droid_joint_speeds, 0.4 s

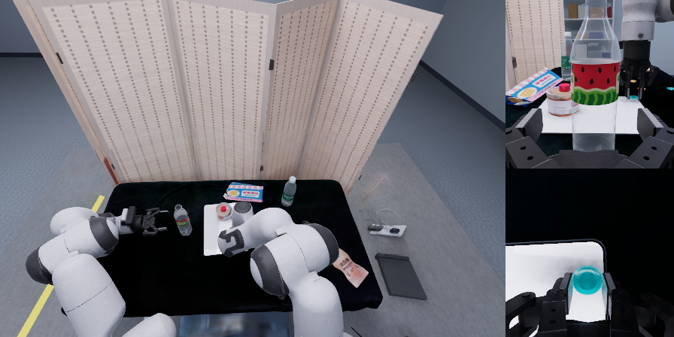R joints 25 27 1 -128 1 154 64, 483 -7 31, -1 1 -100, -99 -12 1, 27. L joints 42 51 -5 -97 -64 80 105, 545 362 122, 20 -98 -3, -98 -20 0, 85. Camera -60 -49 1156, 69 1 -72, 5 -100 4

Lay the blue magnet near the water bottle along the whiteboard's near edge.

[-0.04, 0.00, 0.04, 0.00, -0.04, 0.00, 0.03, 0.86, 0.00, 0.00, 0.00, 0.00, 0.00, 0.00, 0.00, 0.00]
